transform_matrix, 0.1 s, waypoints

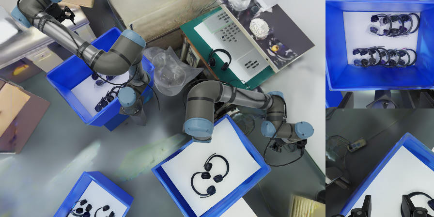R -141 -666 233, -13 -11 -99, -99 10 12, 45. L 268 603 446, -10 -12 -99, 78 -62 0, 87. Camera -316 -36 1375, 23 4 -97, 17 -99 0
right matrix: -0.088 -0.988 -0.129 -0.141 -0.988 0.103 -0.114 -0.666 0.126 0.117 -0.985 0.233; gripper: 0.045
left matrix: 0.614 0.783 -0.095 0.268 0.774 -0.621 -0.119 0.603 -0.153 0.000 -0.988 0.446; gripper: 0.087

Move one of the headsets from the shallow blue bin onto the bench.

right matrix: -0.362 -0.921 -0.148 -0.228 -0.930 0.366 -0.006 -0.576 0.060 0.135 -0.989 0.148
left matrix: 0.612 0.785 -0.097 0.269 0.775 -0.620 -0.120 0.602 -0.155 -0.002 -0.988 0.447
